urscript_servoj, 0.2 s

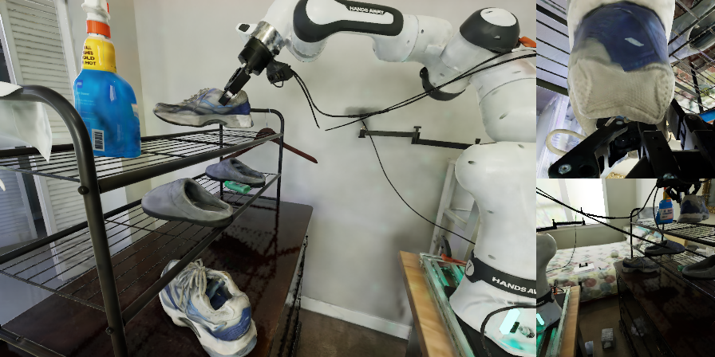R joints 96 -43 -80 -102 -31 127 -24, 684 4 428, 47 37 -80, -65 76 -3, 21. Camera 324 578 404, 34 -90 -28, -93 -37 4
servoj([1.6795, -0.7515, -1.4014, -1.7756, -0.5339, 2.2207, -0.4115])
rq_move(196)

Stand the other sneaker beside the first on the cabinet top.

servoj([1.6803, -0.7630, -1.3930, -1.7709, -0.5216, 2.2079, -0.4220])
rq_move(254)
